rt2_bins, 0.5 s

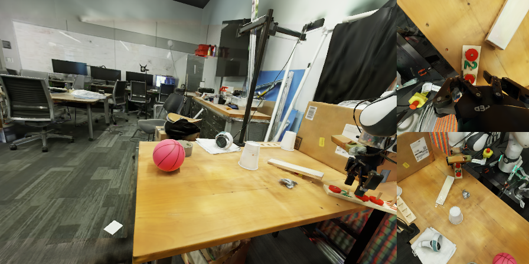R 399 -186 38, 1 0 -100, 82 -57 1, 58. Camera 91 535 330, 91 -30 -29, -28 -95 13

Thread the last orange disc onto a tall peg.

0 142 149 126 128 128 130 73
